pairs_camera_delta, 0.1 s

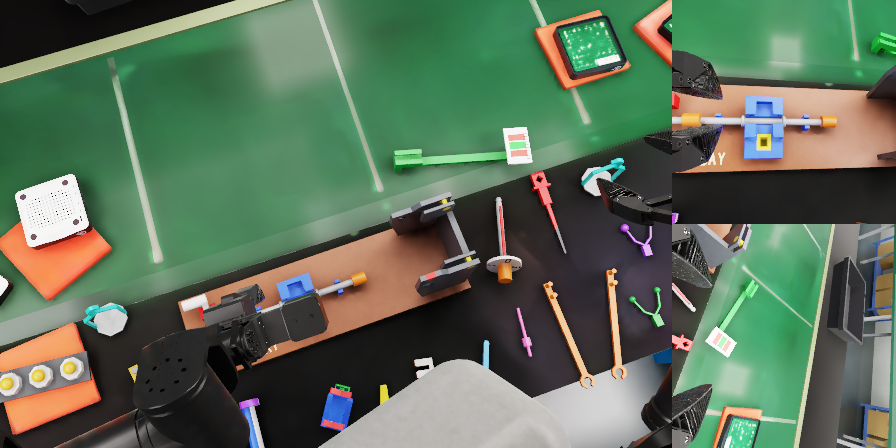R 383 -91 968, -55 -42 72, 76 -61 22, 92. L -107 127 1045, 15 -8 99, 32 95 3, 26. Camera 1142, 0 -29 -96

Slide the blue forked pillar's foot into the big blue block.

L: position x=+6 y=+4 z=+4 rotation rx=-1.4 ry=+2.4 rz=+0.9
